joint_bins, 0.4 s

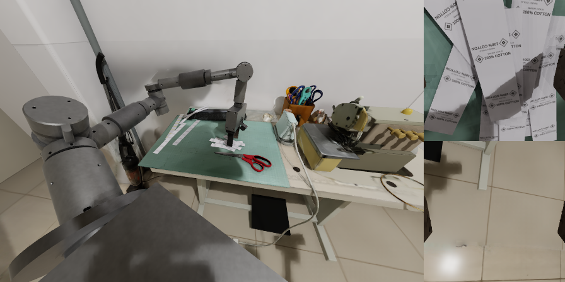R joints 81 -87 -66 -132 32 90 -27, 446 -447 -87, 57 0 -82, 47 -82 32, 78. L joints 12 60 -39 -84 -95 102 17, 553 255 28, -15 -2 -99, -98 -15 15, 77. Torso joints 0. Base. Head 35 39. Camera 70 33 436, 64 46 -62, 57 -82 -1

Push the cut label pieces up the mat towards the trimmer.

128 128 128 128 128 128 128 255 131 128 129 126 130 125 128 254 128 128 128 128 128 128
